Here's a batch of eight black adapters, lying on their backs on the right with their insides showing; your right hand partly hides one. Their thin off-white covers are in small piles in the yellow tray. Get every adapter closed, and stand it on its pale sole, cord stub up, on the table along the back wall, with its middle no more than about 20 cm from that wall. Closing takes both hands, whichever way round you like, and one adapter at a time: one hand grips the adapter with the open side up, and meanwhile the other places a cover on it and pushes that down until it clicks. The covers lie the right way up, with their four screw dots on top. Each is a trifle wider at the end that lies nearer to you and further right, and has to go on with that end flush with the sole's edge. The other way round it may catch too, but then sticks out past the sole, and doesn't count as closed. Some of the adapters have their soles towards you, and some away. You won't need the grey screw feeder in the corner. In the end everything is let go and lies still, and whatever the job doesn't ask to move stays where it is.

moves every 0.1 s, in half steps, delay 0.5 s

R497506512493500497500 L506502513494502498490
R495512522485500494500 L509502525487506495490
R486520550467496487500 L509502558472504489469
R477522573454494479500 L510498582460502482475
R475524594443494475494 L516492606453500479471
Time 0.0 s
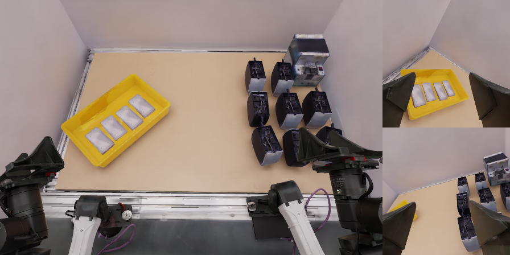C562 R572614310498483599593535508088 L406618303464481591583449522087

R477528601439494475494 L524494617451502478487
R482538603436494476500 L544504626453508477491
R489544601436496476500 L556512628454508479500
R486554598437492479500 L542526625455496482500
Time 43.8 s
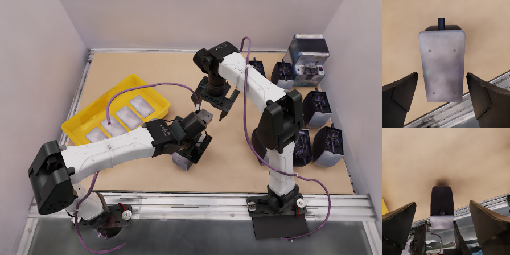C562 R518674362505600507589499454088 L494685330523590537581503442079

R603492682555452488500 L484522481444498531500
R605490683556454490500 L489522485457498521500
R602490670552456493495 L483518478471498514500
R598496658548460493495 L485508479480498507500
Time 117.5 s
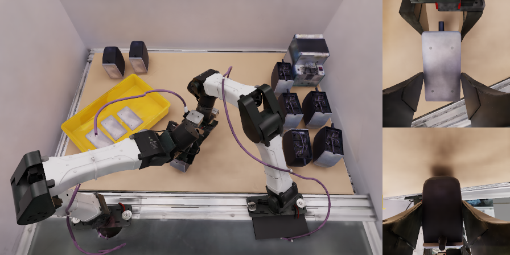C562 R498696340476586455588500452061 L491680328529577556588501453060

L416596440466506547490
L428582447471506540490
L454548469483504526490
L481518488495502513490
L493508497500500506490
L502494505504500501490
L500496504
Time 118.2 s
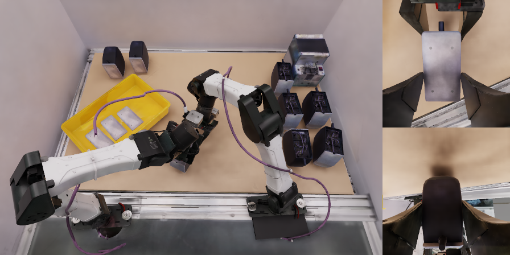C562 R498696340476586455588500452061 L491680328529577556588501453060

L499498504
L499498504501500503514
L499498504501500503509
L499498504501500503507
L501496503
L501494503
L501494503
L499492504
L499492504
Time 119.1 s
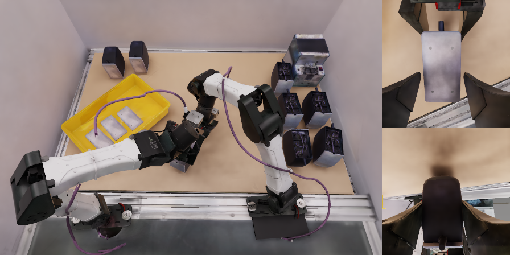C562 R498696340476586455588500452061 L491681328529577556588501453069

L500492504
L501492503
L501492503
L499496502
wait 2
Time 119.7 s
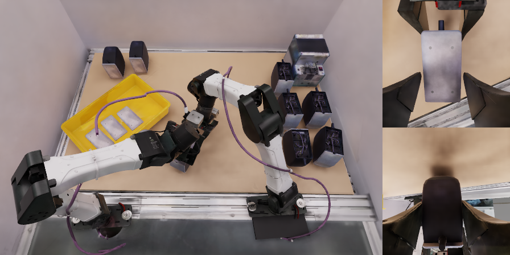C562 R498696340476586455588500452061 L491681328529578556588502453069

hold
hold
R500500500503500499529 L500498500501500498511
R500500500503500499529 L500498500501500498511
R500500500502500501525 L500500500501500498509
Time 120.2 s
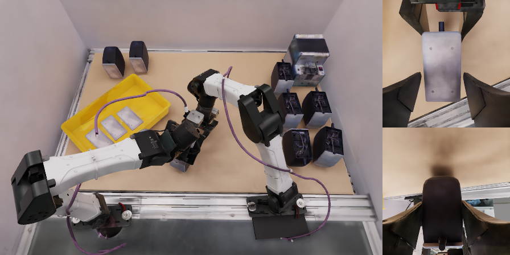C562 R498696340476586455588500452061 L491680329529577556588502453069

R500496506
R501496509
R501496509
R500496506
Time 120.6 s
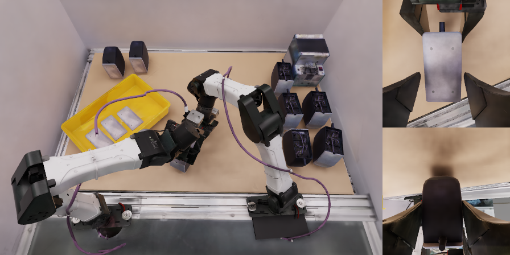C562 R499696340476586455588499452074 L491680329528577557588502453075

R510490513504500495500
R523484518506500490500
R539464542518500481500
R552444564529500475500
R552418575545500469500
R553402573556500462500 L496504499
R549388561565496462500 L495506496
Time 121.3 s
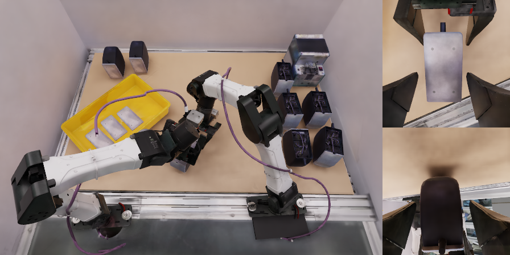C562 R499697339479587455588497453088 L491680329529577557588502453079

R546376557573494465500 L496508494497502503500
R558390564567486473500 L493518486486502507500
R574412577562482480500 L490528483478504513500
R609446600552480484500 L484542474456504523500
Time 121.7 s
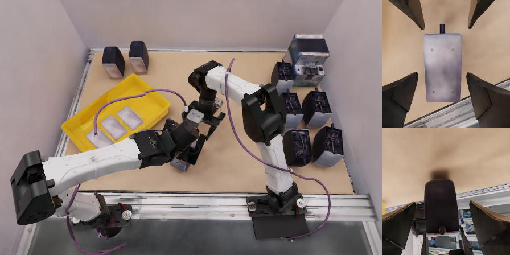C562 R504692348487593467588495452088 L492680329529577557588501453079

R633468620546476486500 L486552471439504534500
R650480632545474486500 L489544478426502539500
R651484634545470486500 L488534476419502541500
R643482631546466486500 L486522475416502542500
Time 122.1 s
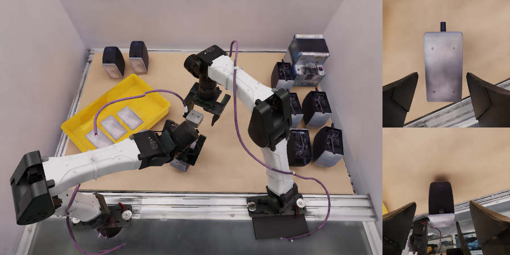C562 R509678356501600496589497455088 L491680328529577556588502453079

R640476630546464486500 L484516474414500541500
R639472631548464487500 L489516480420500539500
R640470634550464488500 L492518484426500535500
R641470632550464488500 L494524487440500525500
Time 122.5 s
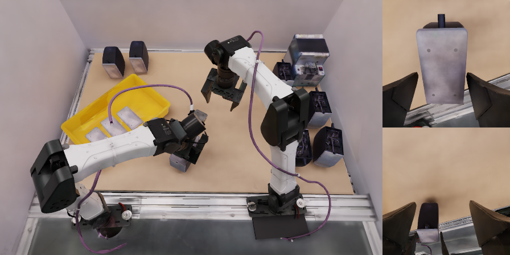C562 R528675370507599512591499459088 L491686328517591537588503452079

R638468633549464490500 L496526488454500518500
R636466634549464492496 L492520484469500513500
R634472634549464492500 L493514484477498508500
R628480631544468492500 L492506482483498506500
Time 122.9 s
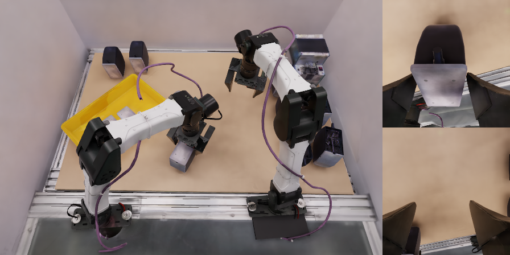C562 R551677386509596526595500469088 L494689333502600508588502452079

R624482630542470491500 L493502484485498505500
R598480609536478491500 L493502484485498505500
R575476586530484490500 L493502484485498505500
R540472561525488493500 L493502484485498505500
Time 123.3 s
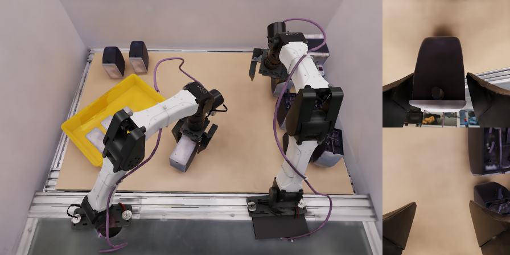C562 R574676400508590542598501478086 L495693335494600493588502452079

R518466551522490494500 L493504484485498505500
R506468543519490495500 L493504486488498504500
R505468541519492495500 L492502488490498503500
R506470539517492494500 L492498493493498501500
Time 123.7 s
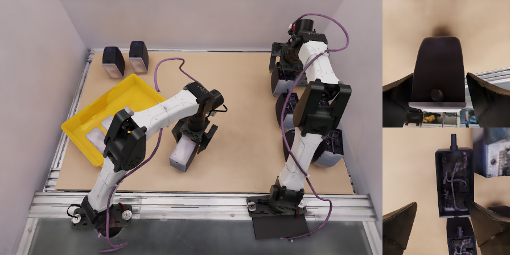C562 R595679413507585552599501485085 L495694335494600493588502452079

R507472537517494496500 L497498497
R505476535515494495500
R504484523512496496500
R502494512505498498500
